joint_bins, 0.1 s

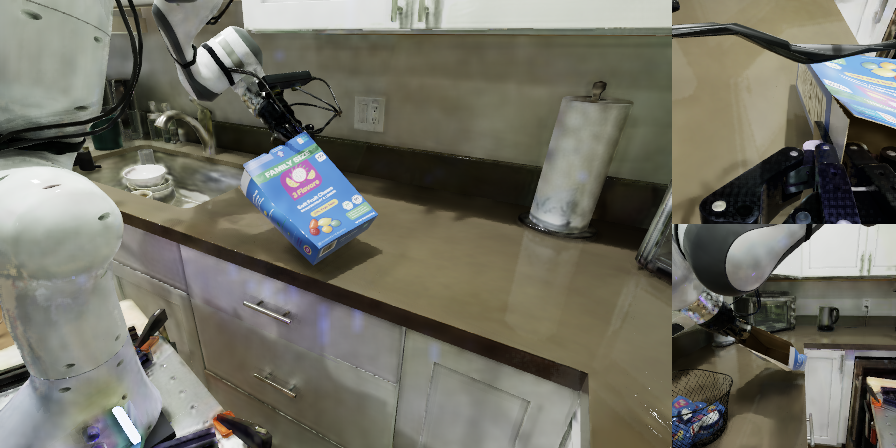R joints 10 22 29 -103 -51 84 -39, 529 144 178, 7 -80 -59, -100 -7 -3, 3. Camera -25 -490 427, 63 63 -45, 71 -70 1

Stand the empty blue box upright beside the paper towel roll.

128 128 128 128 128 128 128 0
